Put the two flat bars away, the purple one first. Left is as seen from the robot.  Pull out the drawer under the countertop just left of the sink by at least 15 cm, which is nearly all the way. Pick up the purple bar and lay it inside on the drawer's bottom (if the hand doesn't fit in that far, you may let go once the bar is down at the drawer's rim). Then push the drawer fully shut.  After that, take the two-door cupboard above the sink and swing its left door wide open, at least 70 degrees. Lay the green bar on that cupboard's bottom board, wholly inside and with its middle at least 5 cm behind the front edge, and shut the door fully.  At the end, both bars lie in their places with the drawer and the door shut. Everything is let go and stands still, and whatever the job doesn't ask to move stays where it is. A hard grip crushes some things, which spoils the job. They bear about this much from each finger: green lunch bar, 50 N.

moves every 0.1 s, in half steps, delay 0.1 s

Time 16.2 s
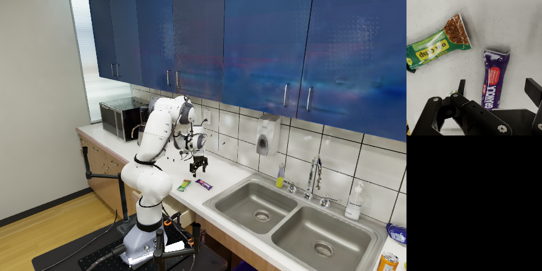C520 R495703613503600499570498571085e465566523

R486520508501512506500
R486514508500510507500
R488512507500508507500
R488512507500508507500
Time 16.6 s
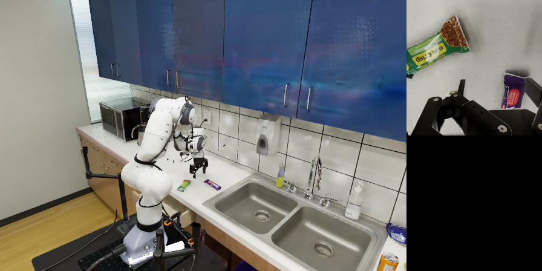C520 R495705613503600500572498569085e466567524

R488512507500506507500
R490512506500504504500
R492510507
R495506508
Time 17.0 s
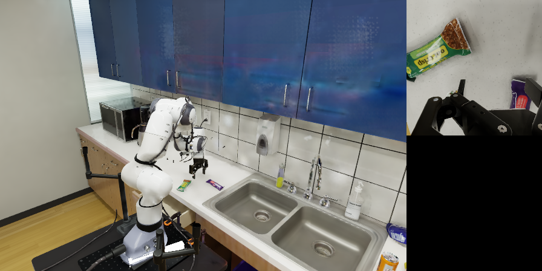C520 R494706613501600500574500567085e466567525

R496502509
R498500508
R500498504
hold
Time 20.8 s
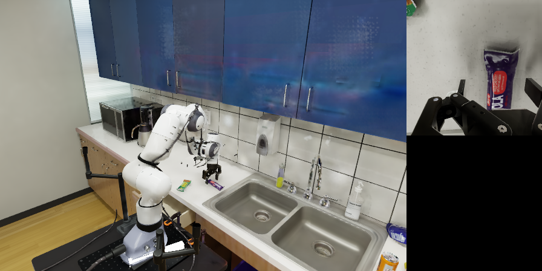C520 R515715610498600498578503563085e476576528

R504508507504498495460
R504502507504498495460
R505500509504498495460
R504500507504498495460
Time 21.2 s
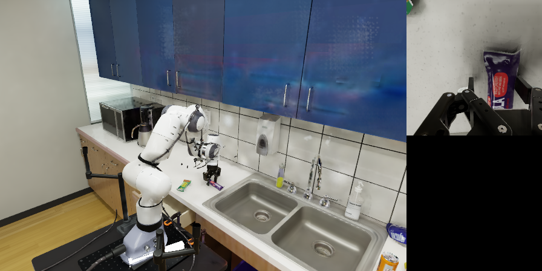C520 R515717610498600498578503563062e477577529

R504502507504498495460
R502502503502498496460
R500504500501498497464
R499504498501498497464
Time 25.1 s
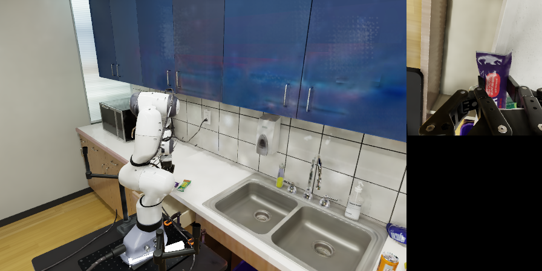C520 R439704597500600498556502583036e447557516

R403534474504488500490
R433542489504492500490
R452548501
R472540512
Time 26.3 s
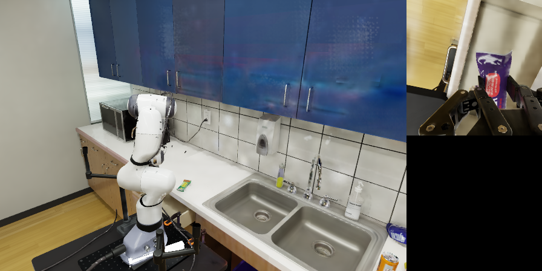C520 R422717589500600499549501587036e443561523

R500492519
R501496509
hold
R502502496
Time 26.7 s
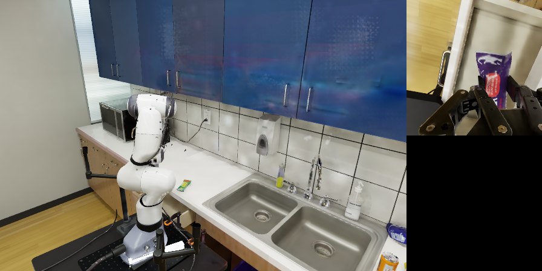C520 R422715592500600501550499587036e443561523

R501502495
R501502495
R501500497
hold
hold
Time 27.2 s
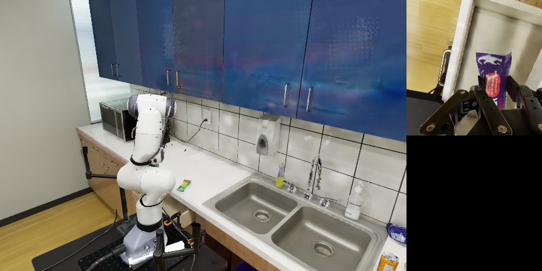C520 R422715592500600500550500587036e443561523

hold
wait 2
R499518498500498500490
R499538498
R499562498500496500490
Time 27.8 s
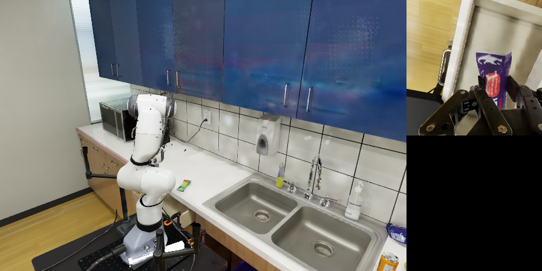C520 R422716591500600500549500587036e443561524

R498580504501494502490
R496590509502484503490
R497592511502476503490
R498584515503462505490
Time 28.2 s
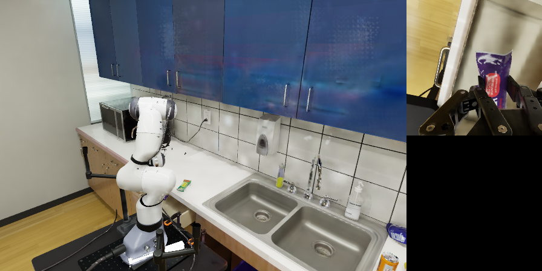C520 R423725590502600498545501589036e443566530

R499574517503448505490
R502560520503438505490
R505550520503430505490
R504548519503428505490
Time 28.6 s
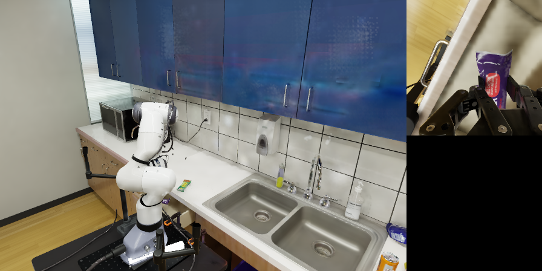C520 R423736591502600498522502598036e444574538

R503548517504430507490
R502558515504436507490
R500566512504442507490
R499572510502454508490
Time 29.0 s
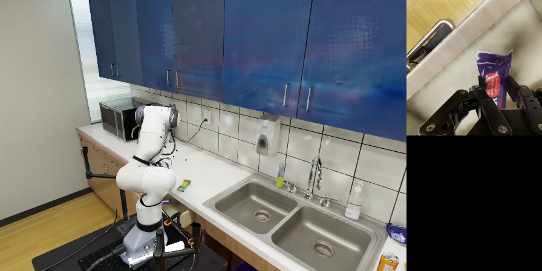C520 R425742592503600498489502599036e445580543

R496576509502462508490
R492568510504474507490
R491558508503480505490
R489542509503486505490
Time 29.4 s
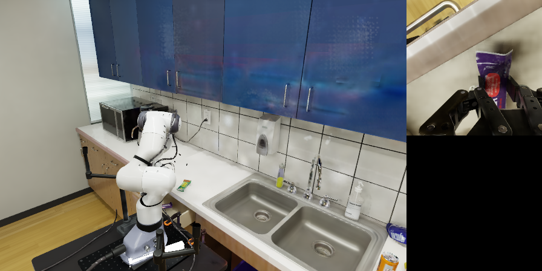C520 R426752592502600498473502596036e446588548

R489526509503490505490
R492514510505494504522
R495506508505494504522
R495502503505496504522
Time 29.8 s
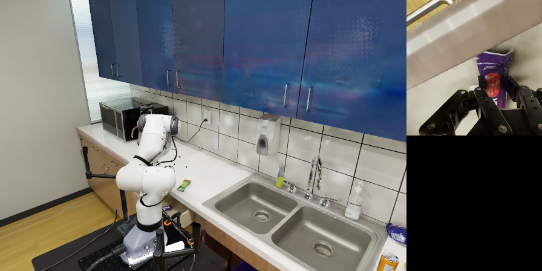C520 R425757593502600498470503595039e445592551

R492500502503496505515
R494500501504496507506
R494500501504496507500
R495500499503498505500
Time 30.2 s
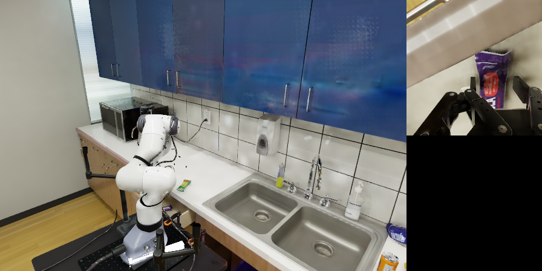C520 R425757593502600499469502595058e444592551

R497500495
R499500494
R499498494
R501498495
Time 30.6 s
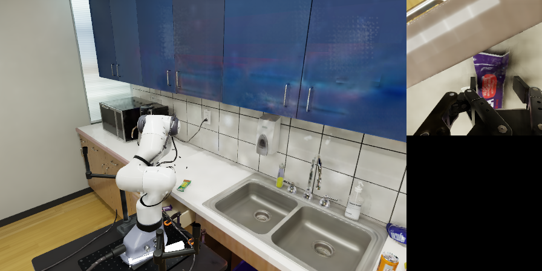C520 R424757594500600500468500595058e444593551

R501496495
R501496497
R502496499
R500496500
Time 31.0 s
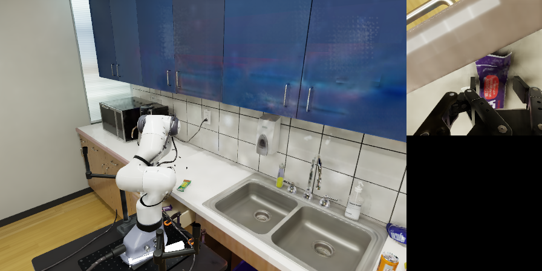C520 R424757593500600500468500595058e444592551

R501496502
R501496502
R501496502
R500496500
R500496500
R500496500
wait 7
R500472500
R500444500
R500408500500502500500
R502382496499504498500
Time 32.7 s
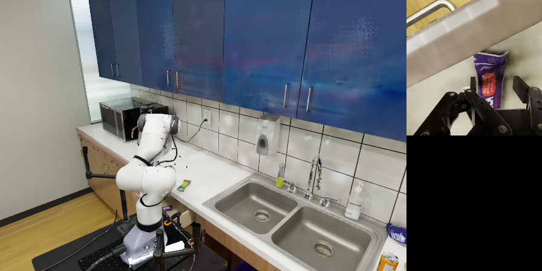C520 R424754594499600501468499595058e445589549

R501362490497504495500
R499352482496502493500
R481360467496498489490
R466372455495494484490
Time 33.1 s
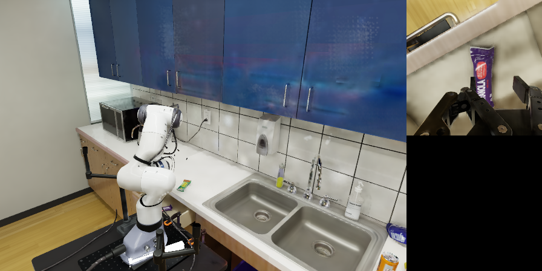C520 R423736595500600501470499595056e448576540

R439402436495490475483
R416426426495488468490
R398462423497486460481
R386488426498484454488
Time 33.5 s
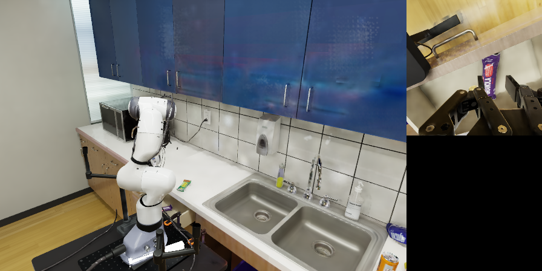C520 R414722586511599498465506593036e440565528

R401526447503482447477
R417556470507482445486
R440592505512482442478
R453624526513484443487
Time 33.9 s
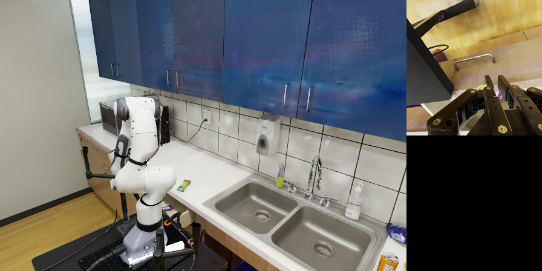C520 R400722572536593499457517589013e425566527

R468650540515488447488
R477662544515492451495
R488654549515494459500
R494640552514494466500
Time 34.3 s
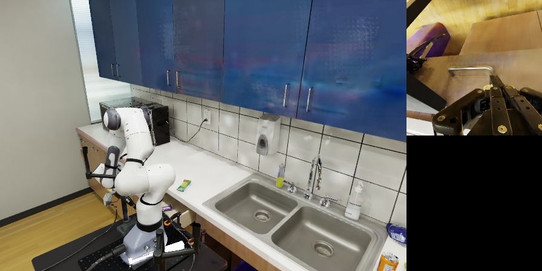C520 R396738572558581506457525587000e409581536

R503612559513494476500
R509586562512496481500
R516558562511496487500
R519540563511496491500
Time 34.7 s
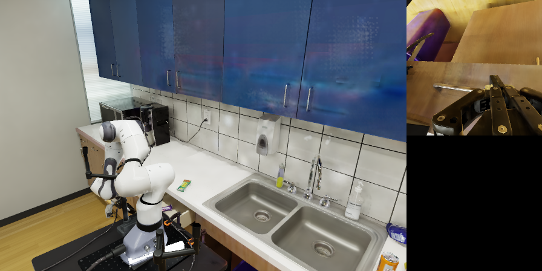C520 R398752575567573509458528587000e400597541

R523526561510496494500
R524520560507496496500
R532518562505496497500
R540518567504496500500e506524515
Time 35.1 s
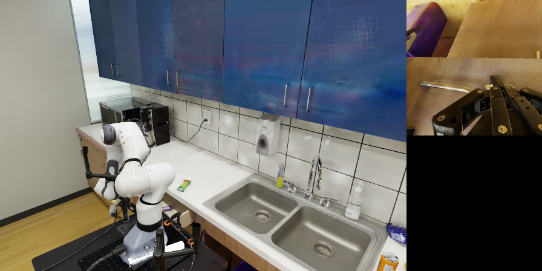C520 R402754581569571510459527587000e400600543

R557520584504496500500
R570520598504494500500
R580518606503494498500
R585518610503494498500
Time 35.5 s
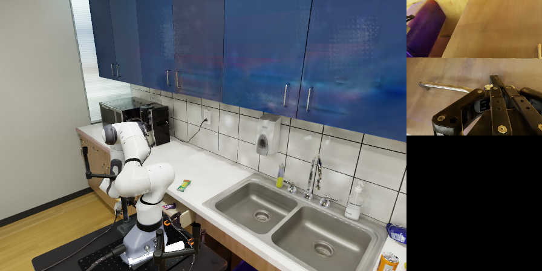C520 R409754588569571510460527588000e402600544

R583518609503494498500
R580518606503494498500
R572520597503492498500
R563520590505492497500
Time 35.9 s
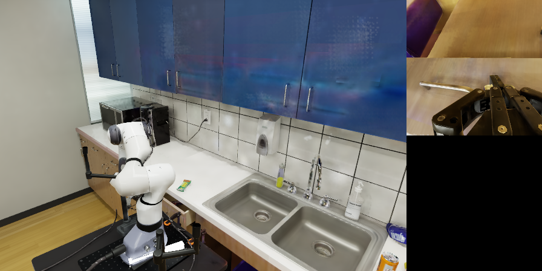C520 R421754599569571509460527588000e407601548

R552520579505492497500
R542520570503492498500
R532520562503492498500
R527520556504492500500
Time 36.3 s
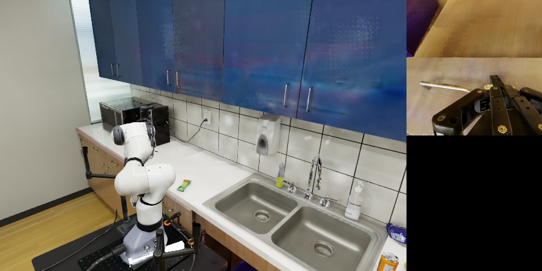C520 R429754606570571510460527588000e411603550

R522520552504492500500
R520520549504492500500
R519520547503492498500
R519520547503492498500
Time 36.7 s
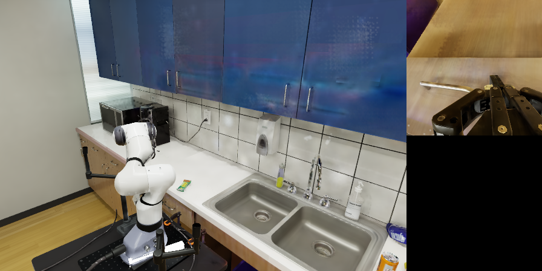C520 R431754609569571510460527588000e413603551

R516520546503492498500
R516520546503492498500
R514520543504492500500
R511520542504492500500
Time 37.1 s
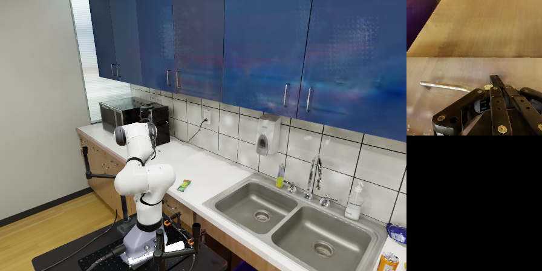C520 R433754610570571509460527588000e413604551

R509520539504492500500
R506520538503492498500
R505520536503492498500
R504520535503492498500
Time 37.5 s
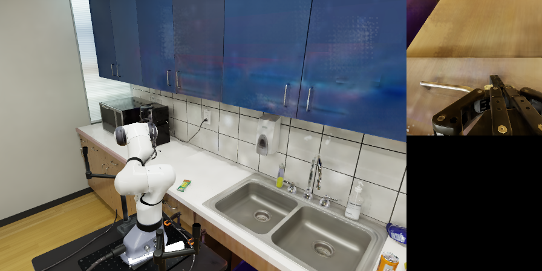C520 R434754611569571510460527588000e414604551

R505518532503494498500
R503514524
R501510513
R503502510
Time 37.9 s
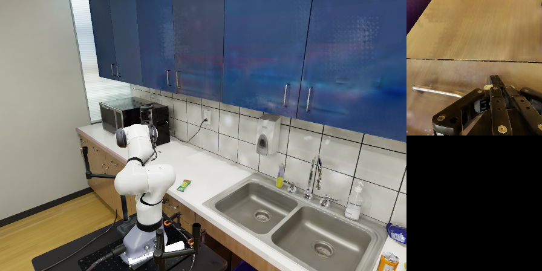C520 R434756614569571512458526587000e414607552

R505496509
R507492508
R506492506
R506492506
R506492506
R506492506
R506492506
R506492506
R506492506
R491474482500502500514
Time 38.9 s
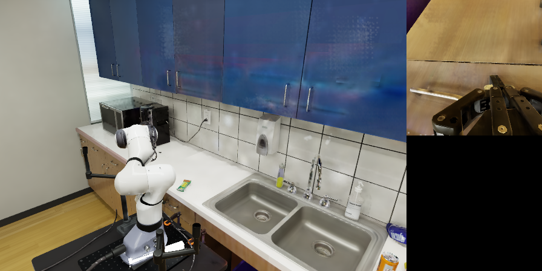C520 R434757614569571512458526587000e413608552

R476454456498504501500
R470420422494506501507
R465386391489510504500
R478348362482512506500
